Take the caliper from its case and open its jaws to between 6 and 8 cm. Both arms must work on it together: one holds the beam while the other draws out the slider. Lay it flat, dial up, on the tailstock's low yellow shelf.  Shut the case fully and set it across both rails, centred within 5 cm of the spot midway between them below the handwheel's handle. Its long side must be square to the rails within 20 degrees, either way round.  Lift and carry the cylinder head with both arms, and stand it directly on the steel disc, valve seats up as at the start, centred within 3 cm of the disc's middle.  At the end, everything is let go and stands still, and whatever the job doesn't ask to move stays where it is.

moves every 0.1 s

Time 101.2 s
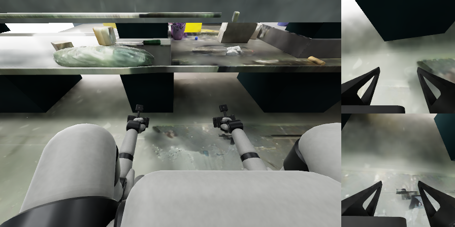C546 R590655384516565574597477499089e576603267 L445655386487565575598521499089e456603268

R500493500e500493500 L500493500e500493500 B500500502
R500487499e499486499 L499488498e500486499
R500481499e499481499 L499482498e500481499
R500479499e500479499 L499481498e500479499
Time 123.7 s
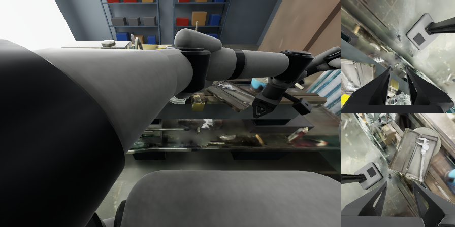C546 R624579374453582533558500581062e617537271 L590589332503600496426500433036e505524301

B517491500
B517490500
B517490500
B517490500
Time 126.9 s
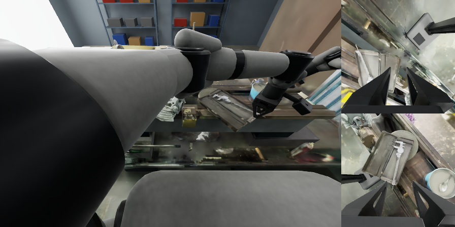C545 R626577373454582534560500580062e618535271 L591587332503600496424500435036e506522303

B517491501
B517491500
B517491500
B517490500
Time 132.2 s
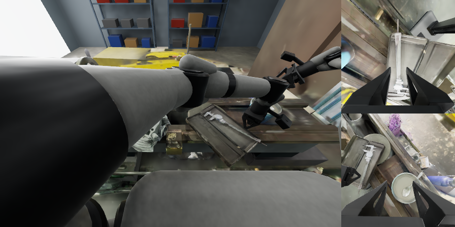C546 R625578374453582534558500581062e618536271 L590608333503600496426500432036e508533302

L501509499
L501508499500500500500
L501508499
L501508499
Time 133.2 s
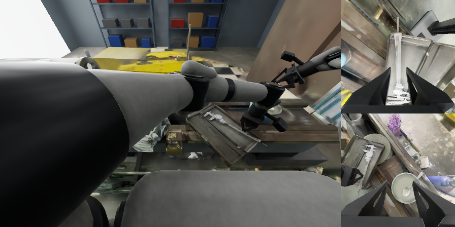C546 R625578374453582534558500581062e618536271 L590613333503600497427500432036e509536301

L503514497
L503515496
L503507498
L502506497500500500494
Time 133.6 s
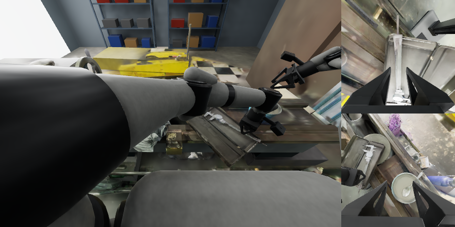C546 R625578374453582534558500581062e618536271 L591617332503600496427500432035e510539300

L502506498501500500494
L502508498
L502507498e499510500
L501507498e499511501
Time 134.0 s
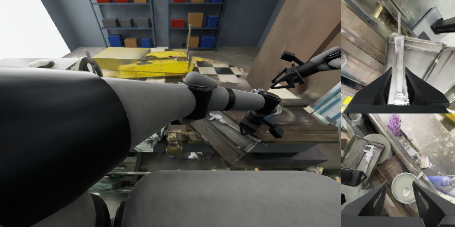C546 R625578374453582534558500581062e618536271 L591621332503600499426502433030e511541300

L501507495
L501503496
L501500497499499500471
L500499499499499500471
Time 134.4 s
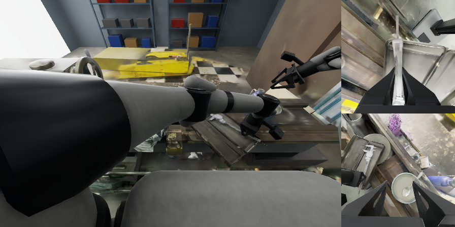C546 R625578374453582534558500581062e618536271 L592622331504600498426501432015e511543300

L499500499499499500485
L499500498499500500487
L500499498499500501487
L500499498499500500487
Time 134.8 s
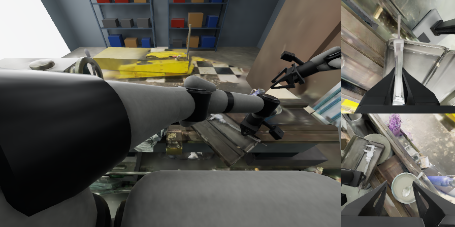C546 R625578374453582534558500581062e618536271 L592622331504600498427501432014e511543300

hold
hold
hold
hold
R485500496499494500500 L500484500
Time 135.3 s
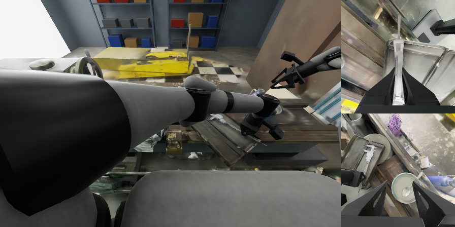C546 R624578374453582533558500582062e618536271 L592622331504600497426501432014e510542300

R471500492499487500500 L500470500
R476500493499489500500 L501475503
R478502491499491500500 L497480503502504500490
R472503488498489500500 L491480500501507500490
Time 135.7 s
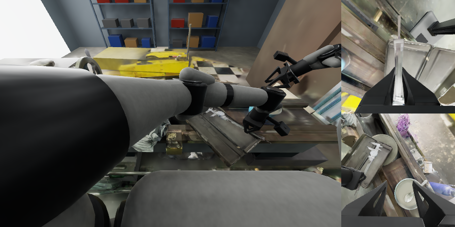C546 R614577372449582526545499589062e619535270 L591613329504600496424500434014e507539302

R475502491499490501500 L493483503502505500490
R477502491499490501500 L487489503502509499490
R472503488499489501500 L481491499501514499490
R474503490499490501500e500493497 L483492502502511499490
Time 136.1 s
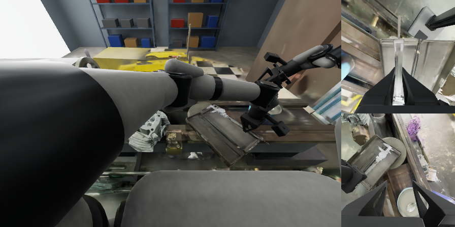C546 R603578368445582518531500595062e619534268 L586609328505600495416501446014e499536305

R475503489500490500500e500493498 L482492503502510500490
R473500489501489500500 L479490499502514499490
R477495494502491500500 L484491499502512499490
R477499492501491500500 L480491501502511499490
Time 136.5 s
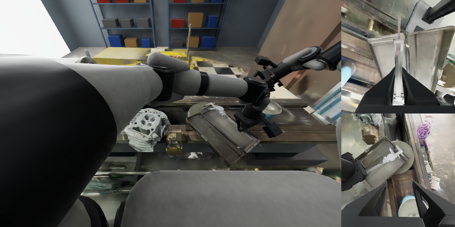C546 R593578365443581511518500598062e619533268 L579607326505600495408502461014e490533307

R471500489500488500500 L476489498501515499490
R475500490500490500500 L482491499501511499490
R477500489500490500500 L479490501502510499490
R471499486500487500500 L474487496502514498490
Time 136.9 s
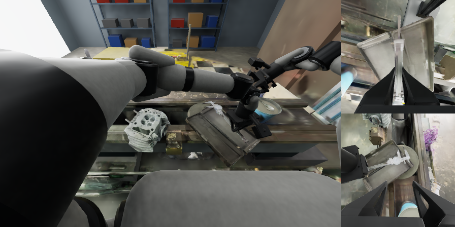C546 R583578361442581503503499600062e619533268 L569604323504600494402503479014e481530308

R475500487500489500500 L480489497502511498490
R477499488501490500500e499492500 L479490501502510498490
R473499484501489500500e499491499 L475488496502514497490
R477497488502491500500 L480488496502512497490
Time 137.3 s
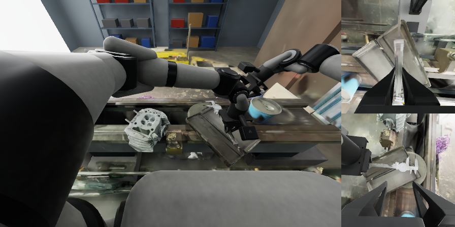C546 R573580355442581494489500599062e619532268 L561602320505600492400504495014e472527307

R478494489503491501500 L478488498503511498490
R475496485502489501500 L473487495503514497490
R477497486502490502500 L479488495502511497490e476493494
R480498486500490501500 L477489497502510498490e476494493
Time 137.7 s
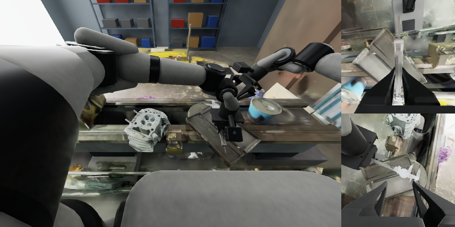C546 R563577350442581489475495597062e619532268 L550598317506600493401507514014e461523305

R479498485500489501500 L473486494502514497490
R481499486500490501500 L477489493502512498490
R482498488499489500500 L478488497502510498490
R482498488498488500500e494499510 L475486493502513497490
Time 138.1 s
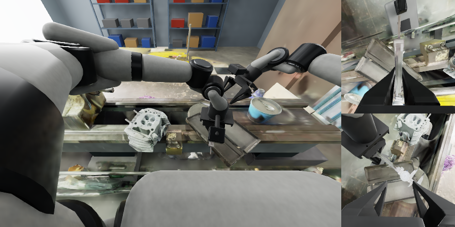C546 R556577344443580479461496592062e618533269 L539595313506600493406508532014e452521301

R483498491499489500500e494496509 L480487492501512497490
R486495493499490500500 L478487495502510497490
R488493494500490499500 L477486494502512497490
R487497492499490499500 L478486491501512497490
